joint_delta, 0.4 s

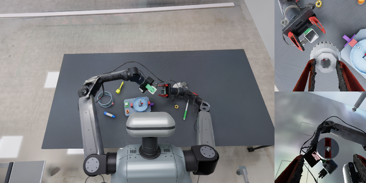R joints 7 156 -133 107 -85 34, 472 -116 175, -7 92 39, -96 4 -27, 59. L joints -46 165 -84 -8 63 60, 451 -45 259, 0 -47 -88, -65 67 -36, 26. Camera 23 44 1189, 40 1 -92, -3 -100 -2

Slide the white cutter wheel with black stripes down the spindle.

R500500500500500500501 L520465543460676376474
